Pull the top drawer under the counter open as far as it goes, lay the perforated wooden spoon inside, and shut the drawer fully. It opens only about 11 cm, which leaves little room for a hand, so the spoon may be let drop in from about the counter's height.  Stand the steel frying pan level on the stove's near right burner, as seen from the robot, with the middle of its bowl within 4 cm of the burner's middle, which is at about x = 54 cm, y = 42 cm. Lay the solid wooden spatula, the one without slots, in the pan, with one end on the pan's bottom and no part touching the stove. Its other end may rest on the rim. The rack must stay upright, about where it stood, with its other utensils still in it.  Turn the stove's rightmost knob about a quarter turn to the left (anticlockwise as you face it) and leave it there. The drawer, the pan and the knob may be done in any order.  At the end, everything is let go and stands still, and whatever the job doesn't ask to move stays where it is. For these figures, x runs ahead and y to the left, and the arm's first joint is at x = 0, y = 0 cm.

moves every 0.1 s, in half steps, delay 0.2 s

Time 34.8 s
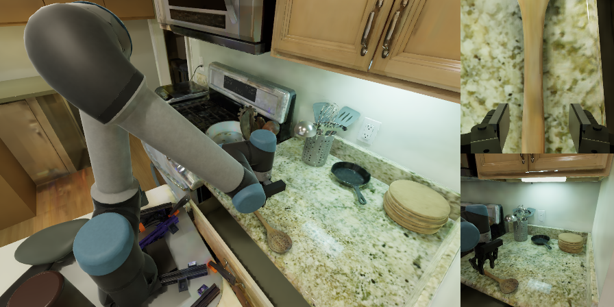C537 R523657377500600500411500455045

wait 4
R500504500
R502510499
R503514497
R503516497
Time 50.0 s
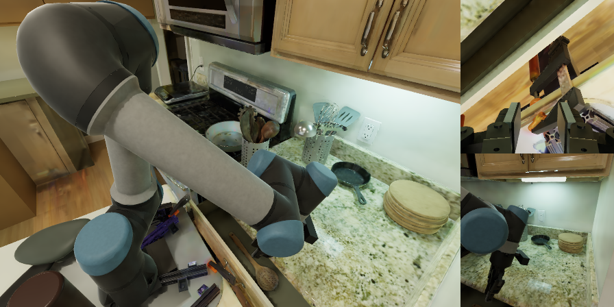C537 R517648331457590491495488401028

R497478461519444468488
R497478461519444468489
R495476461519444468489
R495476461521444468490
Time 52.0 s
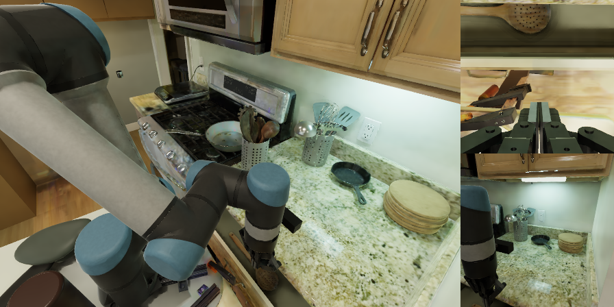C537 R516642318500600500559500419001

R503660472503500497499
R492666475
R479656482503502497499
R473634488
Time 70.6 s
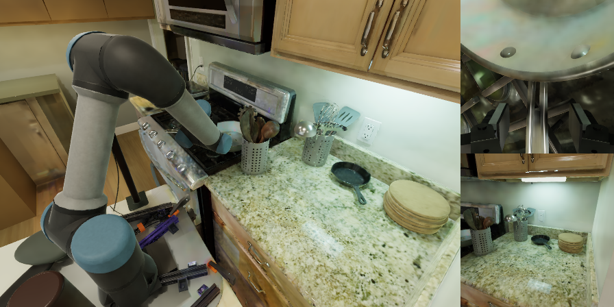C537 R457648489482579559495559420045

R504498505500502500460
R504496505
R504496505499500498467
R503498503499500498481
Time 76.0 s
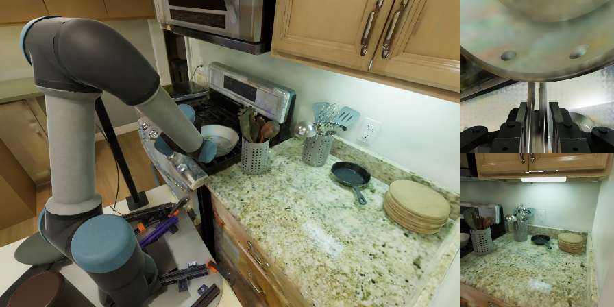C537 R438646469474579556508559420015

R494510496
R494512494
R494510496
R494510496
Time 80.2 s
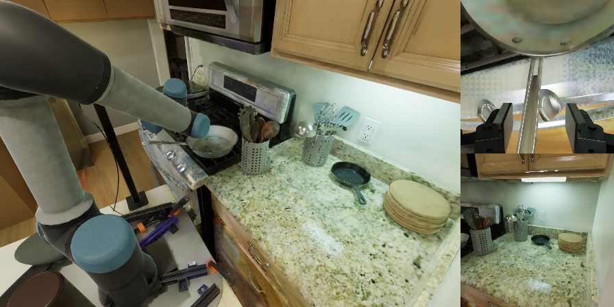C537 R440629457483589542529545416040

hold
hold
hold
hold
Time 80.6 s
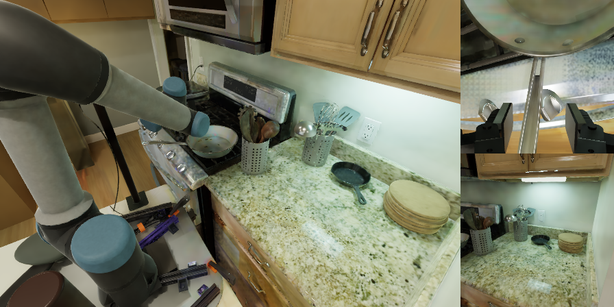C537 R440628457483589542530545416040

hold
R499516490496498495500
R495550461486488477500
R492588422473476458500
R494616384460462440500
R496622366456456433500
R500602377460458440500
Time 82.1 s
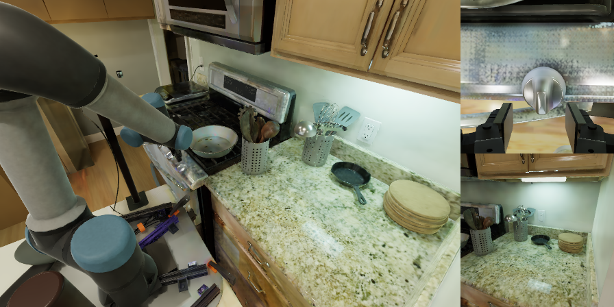C537 R439646437511597520560509421040

hold
hold
hold
hold
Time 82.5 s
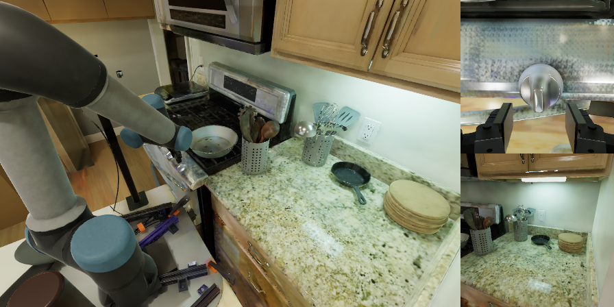C537 R439647437511597519561509421040

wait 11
R503508503500500500485
R503516503500500500485
R504524505500500500485
R504530505
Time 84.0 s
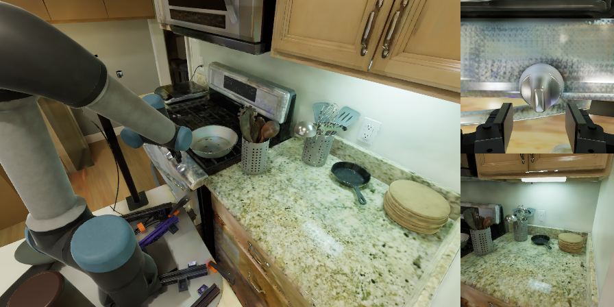C537 R439647437511597519560509421040

R503532503
R503532503
R503530501
R502530499
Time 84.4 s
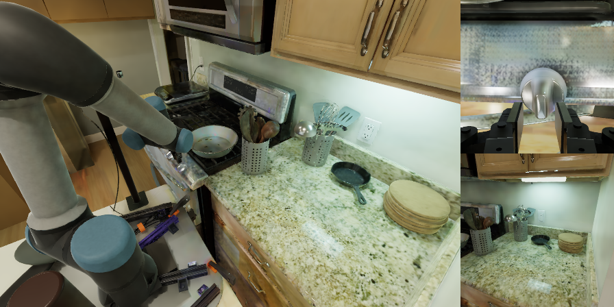C537 R440649438511597520560509421025

R501526497
R501524497
R501522497
R501522497
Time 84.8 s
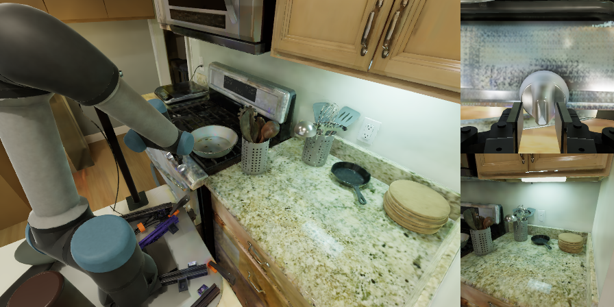C537 R440652439511597520560509421025

R501520497
R501520497
R501518496
R501518496
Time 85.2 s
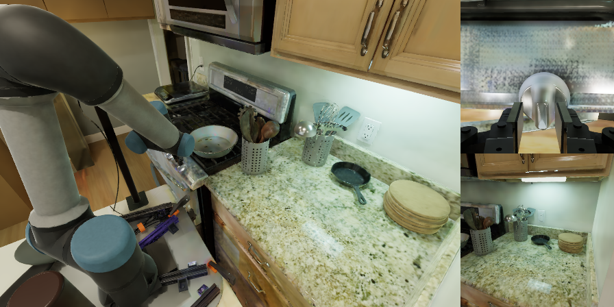C537 R440653439511597520560509421025

R501516496
R501516496
R501516496
R501516496
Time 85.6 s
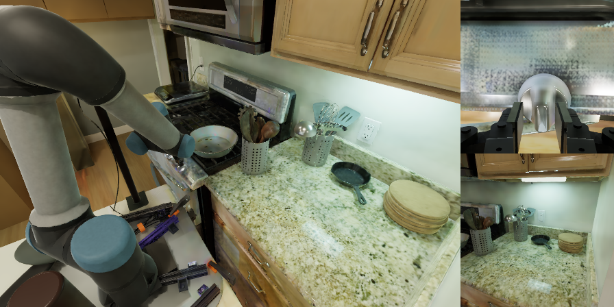C537 R441655439511597520560509421025

R501516496
R499516496
R499514496
R499514496
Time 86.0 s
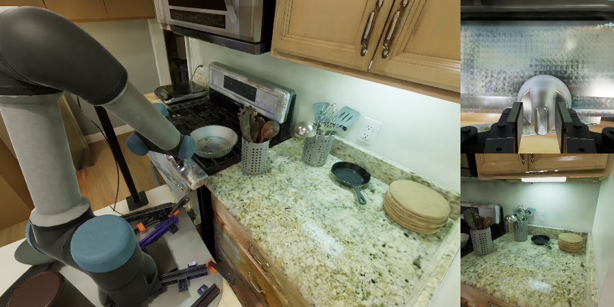C537 R441656440511597520560509421025

R499514496
R499514496
R499512496
R498510494
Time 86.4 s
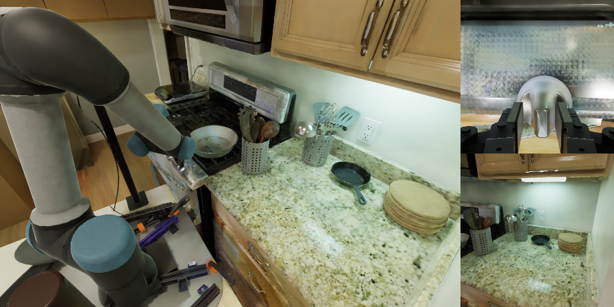C537 R441657440511597520560509421025

R498508494
R498508494
R498506494
R499506496
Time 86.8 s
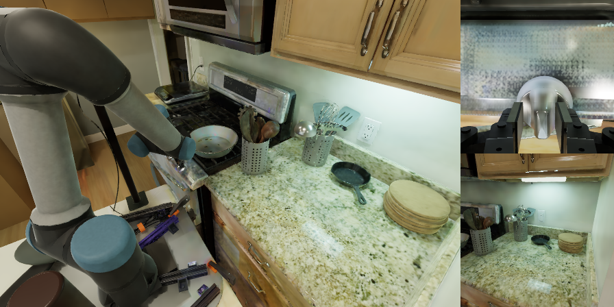C537 R441657440511597520560509421025

R501504497
hold
hold
hold
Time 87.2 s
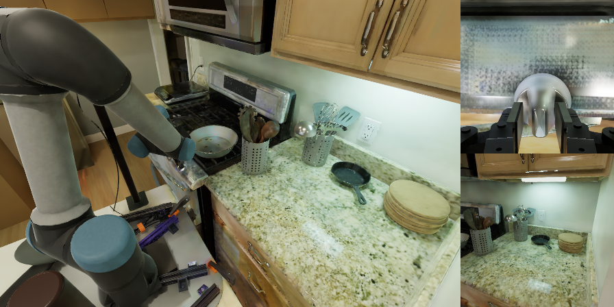C537 R441658439511597519560509421025

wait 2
R500498500498480494500
R500498500495460491500
R500498500490420484500
R498498501486386477500
R498498501484356472500
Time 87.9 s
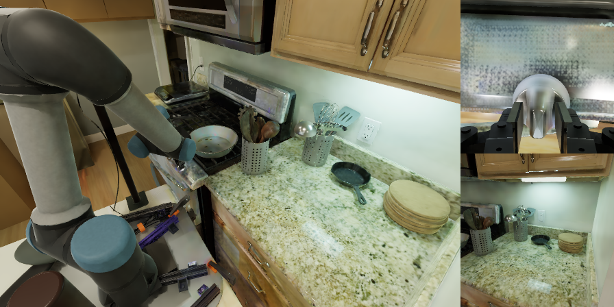C537 R441658439511597519566507425025

R499498503480336467500
R499498503479324465500
R499498503479316463500
R498498501479322465500
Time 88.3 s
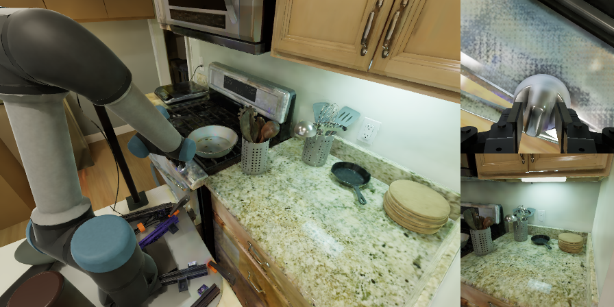C537 R441658439511597519595495469025

R498498501479326465500
R498498501481348470500
R498498501485368474500
R498498501489406480500
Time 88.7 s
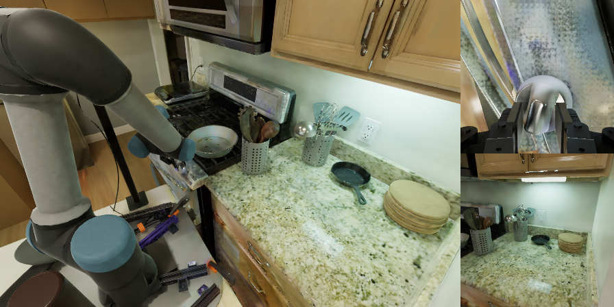C537 R441658439511597519591482537025

R498498501494440487500
R498498501496468493500
R498498501499484496500
R498498501499494498500
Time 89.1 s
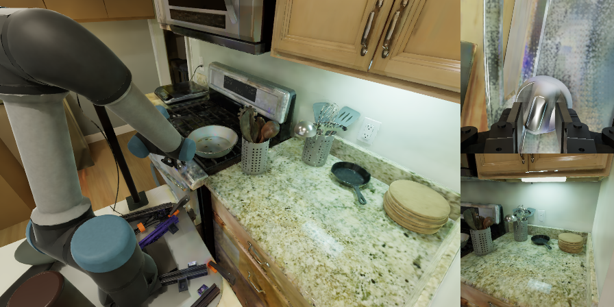C537 R441658439512597519565478573025

hold
hold
hold
R495480498
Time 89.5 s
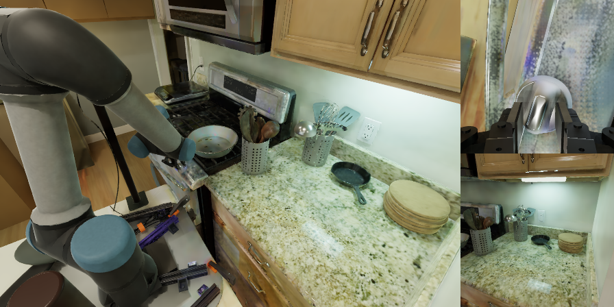C537 R441658439512597519561478576025

R494460494
R508444487503502501500
R523432481507506502500
R552424474517514507500
R577418465527524510500
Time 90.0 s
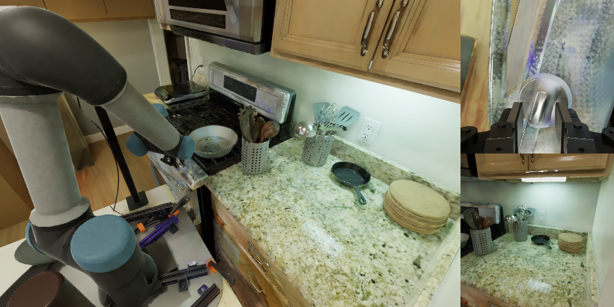C537 R441655438512597519561478576025

R596416459534532512500
R607414455541536514500
R615414452545540514505
R616414450547540514505
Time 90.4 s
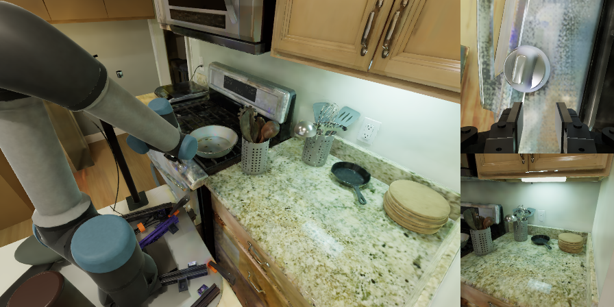C537 R448646435510596527567473569025

R615416452548540515506
R611416454548542515506
R605420460548542515500
R598422464548542515500
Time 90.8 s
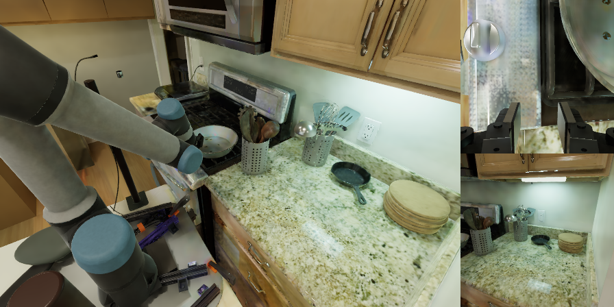C537 R462636429510590543579466552029

R588424472548542515500
R581428477548542515500
R573430484548542515500
R569432485548542515500
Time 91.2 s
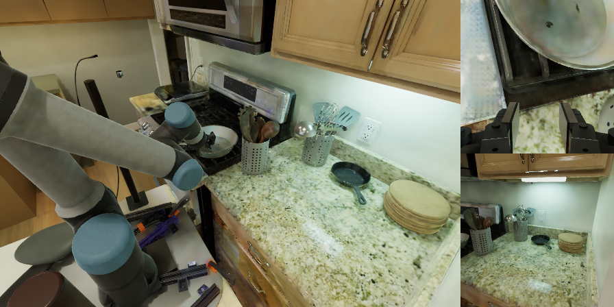C537 R474627425513581557588464531031

R566432488548542515500
R564432489548542515500
R562432489548542515500
R562434489548540515500
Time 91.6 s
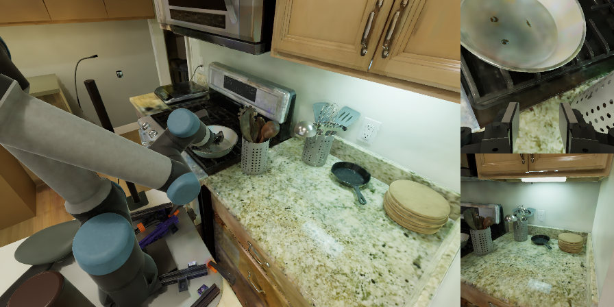C537 R482618423519569569593465508031

R562434489548540515500
R562436489548540515500
R561436488548540517500
R561436488548542517500
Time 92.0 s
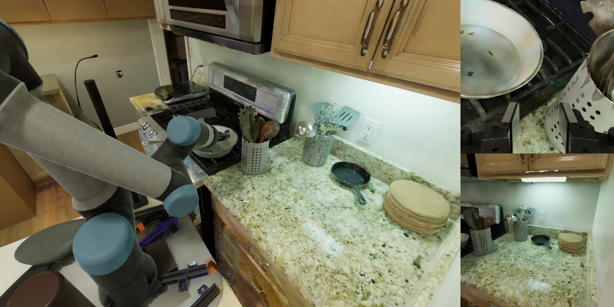C537 R490610422528556578595471486031

R561438488548542517500
R561438488546542518500
R557444489543536515500
R551450489539532514500
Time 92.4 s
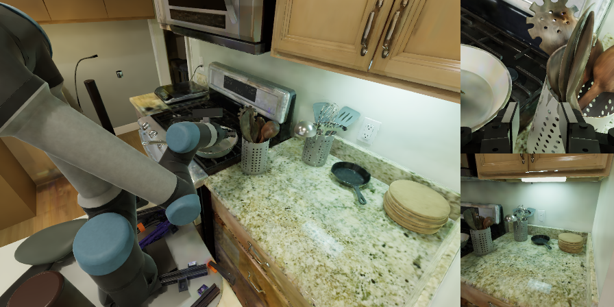C537 R497603421539543582592482466031

R537462491529524509500
R526474495519516506500
R518486496510510505500
R512492498505504502500
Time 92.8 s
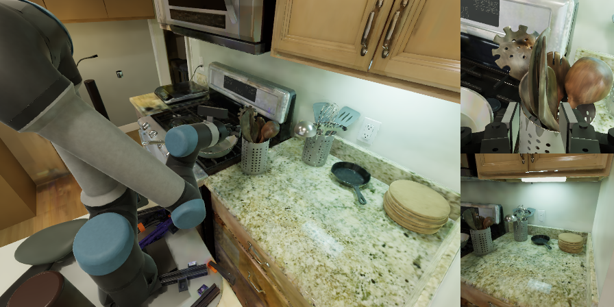C537 R503597420548532582587493452031

R508496499
R504496499
R504498499
hold
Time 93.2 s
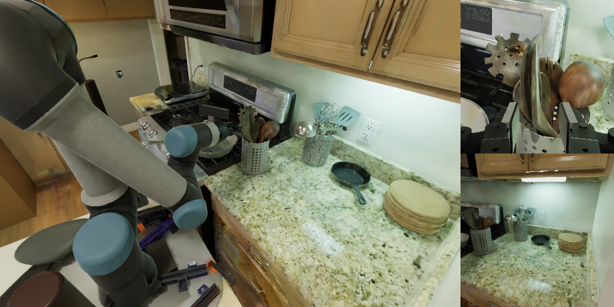C537 R504596420549530582586495450031

hold
hold
hold
hold
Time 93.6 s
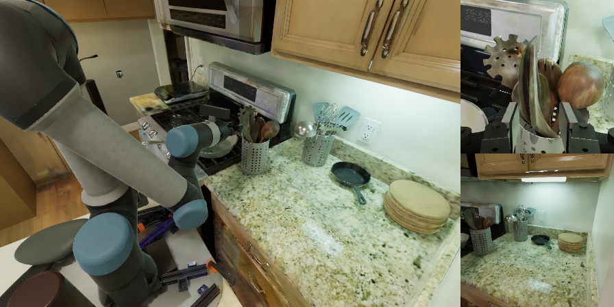C537 R504595420549530582586496449031

R504504511
R509506520
R514508529
R515510533
R516510535500498500500
R514510533
R512510530
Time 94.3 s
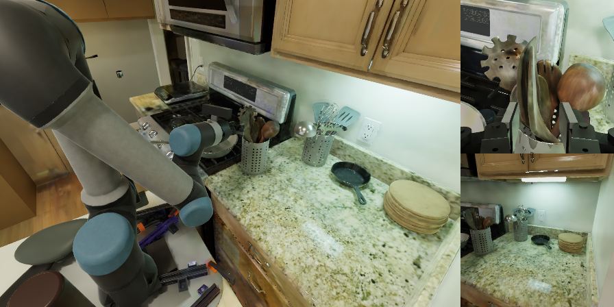C537 R506596422549530582586496449031

R512508528
R511508526
R510508522
R507506521
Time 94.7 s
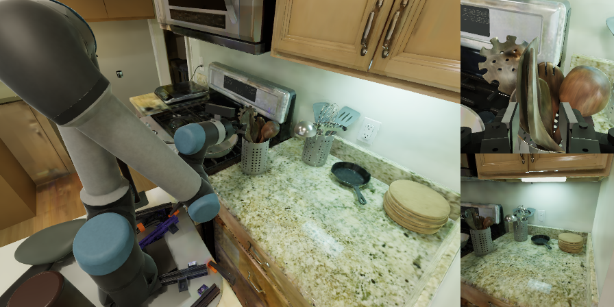C537 R508597426549530582586496450031

R506506519
R506506517
R506506517
R505506515
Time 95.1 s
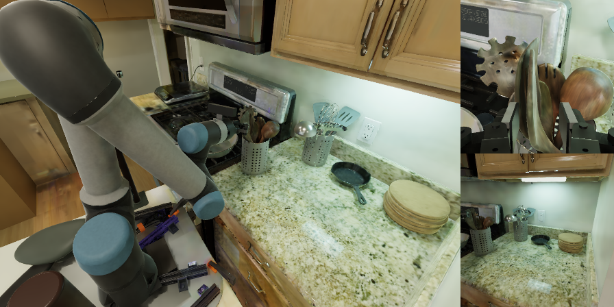C537 R509598428549530582586496450031

R503504514
R502504512
R502504512
R501504510
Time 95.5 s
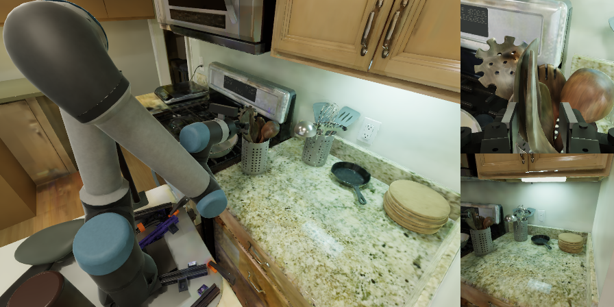C537 R510599430549530582586496450031

R501502510
R501502510
R501502510
R501502510
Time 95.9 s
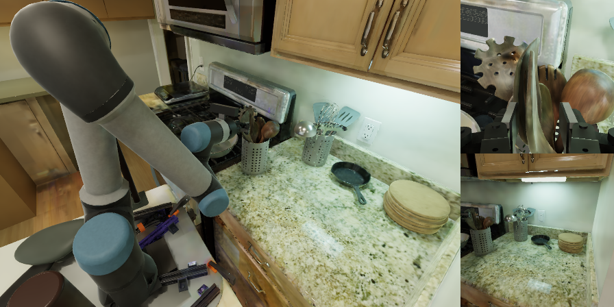C537 R511599431549530582586496450031

R501504510
R501504508
R501504508
R501504508
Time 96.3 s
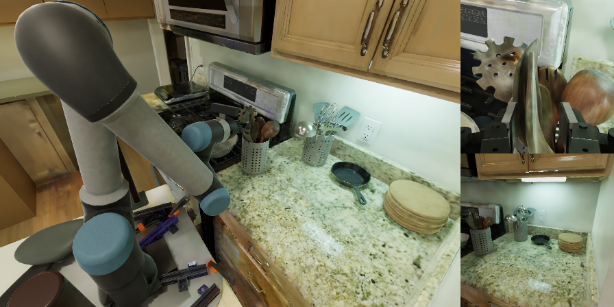C537 R512599431549530582586496450031

R501502508
R500502506500498500469
R498502507500498500469
R498500505500498500469
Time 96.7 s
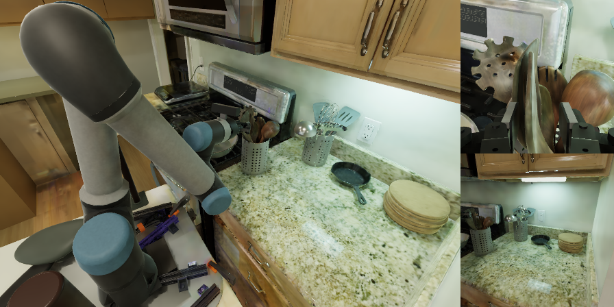C537 R512600432549530582586496450031

R497500503
R497500503500500500481
R497500503500500500494
R496502501500500500494
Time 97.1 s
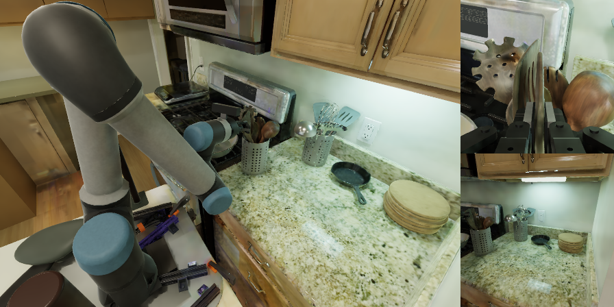C537 R512600433548530582587496450006

R498502501500500500494
hold
hold
hold
